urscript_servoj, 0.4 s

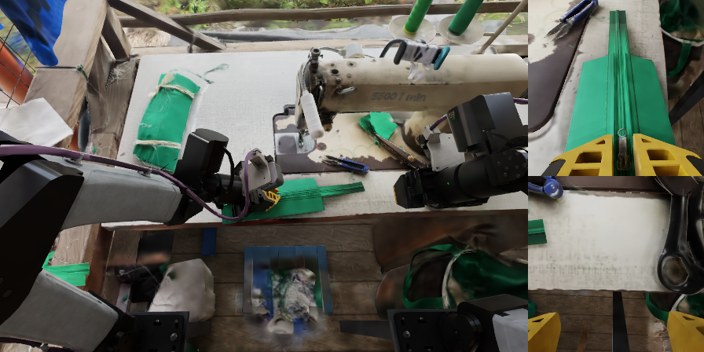R joints 9 70 44 -49 2 5, 237 -260 85, 27 1 -96, 6 -100 1, 65. L joints -28 100 33 21 42 33, 258 23 41, 13 -84 -53, -98 -17 3, 8. Camera 24 43 566, 47 0 -88, -1 -100 0
servoj([0.1493, 1.2180, 0.7684, -0.8515, 0.0357, 0.0824]) # right
rq_move(76) # right
servoj([-0.4970, 1.7373, 0.5831, 0.3592, 0.7413, 0.5709]) # left
rq_move(232) # left

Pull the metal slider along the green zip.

servoj([0.0631, 1.1058, 0.8142, -1.0031, -0.0014, -0.0256]) # right
rq_move(0) # right
servoj([-0.3021, 1.6752, 0.5807, 0.1729, 0.8555, 0.7751]) # left
rq_move(238) # left
